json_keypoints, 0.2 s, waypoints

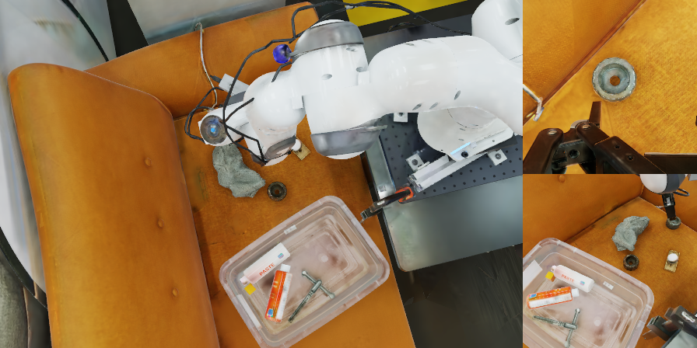R 438 -218 113, -29 -33 -90, -74 67 -1, 80. Camera 516 240 1499, -5 -20 -98, -97 24 0
{"arm": {"points": [473.4, -177.9, 220.2, 475.1, -251.3, 112.9, 401.2, -183.7, 112.3]}}

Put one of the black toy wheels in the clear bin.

{"arm": {"points": [482.4, -195.6, 199.5, 488.5, -266.6, 90.7, 411.6, -202.4, 90.6]}}
